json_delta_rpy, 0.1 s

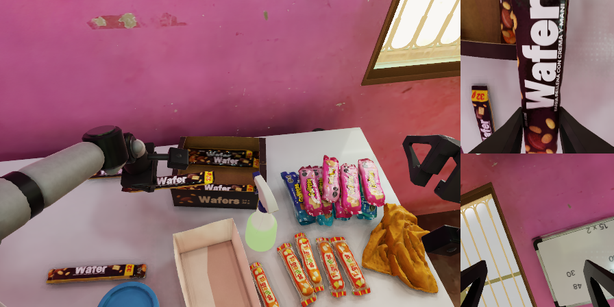R 281 -266 415, 92 2 -39, 12 93 34, 89. L 492 189 121, 10 -11 -99, -99 6 -11, 31. Camera 11 62 778, 64 -8 -77, -13 -99 0

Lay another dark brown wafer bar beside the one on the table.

{"left": {"position": {"x": -5.5, "y": 11.3, "z": -0.5}, "rotation": {"roll": 0.7, "pitch": 0.2, "yaw": 0.3}, "grip": 0.31}}
